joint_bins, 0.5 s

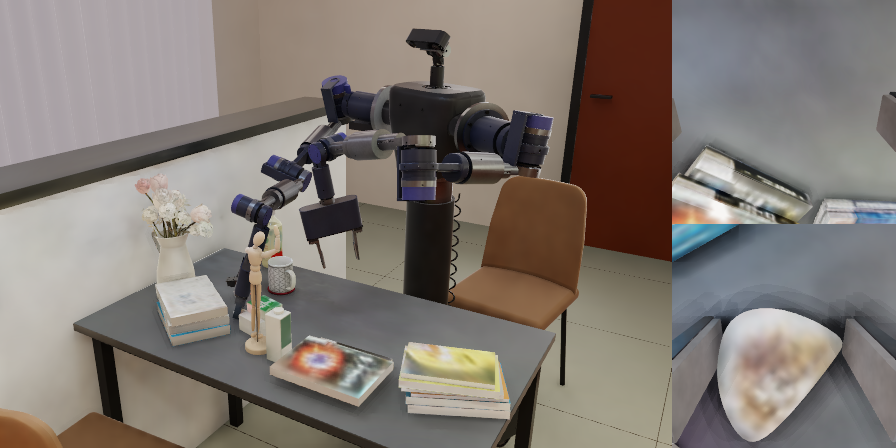R joints 161 -101 -112 -22 3 86 72, 633 -59 16, 23 -17 -96, -60 -80 0, 55. L joints -11 71 15 -92 -109 84 29, 410 144 196, -17 11 -98, -90 39 20, 89. Camera 1327 1480 891, -53 -78 -34, -83 56 0

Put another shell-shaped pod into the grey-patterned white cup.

128 129 129 121 128 135 128 143 128 128 128 128 128 128 128 255
